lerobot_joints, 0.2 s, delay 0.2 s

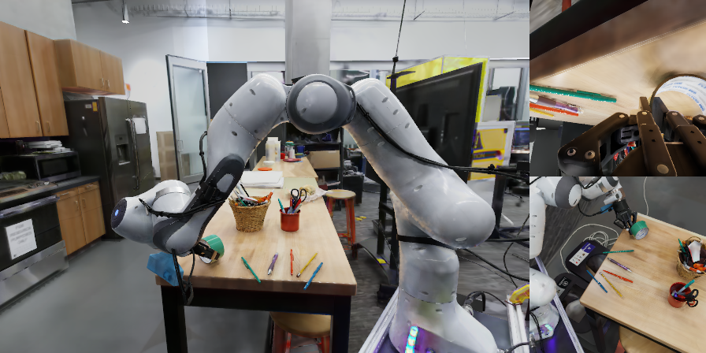R joints 35 34 -4 -100 -41 100 143, 548 143 37, 1 -77 -63, 100 -1 2, 8. Camera -63 636 440, 62 -76 -19, -78 -63 -1
{"j1.pos": 35.0, "j2.pos": 34.2, "j3.pos": -3.8, "j4.pos": -99.7, "j5.pos": -41.3, "j6.pos": 100.3, "j7.pos": 143.2, "grip.pos": 9}

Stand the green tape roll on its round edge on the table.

{"j1.pos": 35.3, "j2.pos": 35.4, "j3.pos": -4.1, "j4.pos": -98.2, "j5.pos": -40.8, "j6.pos": 99.1, "j7.pos": 141.9, "grip.pos": 0}
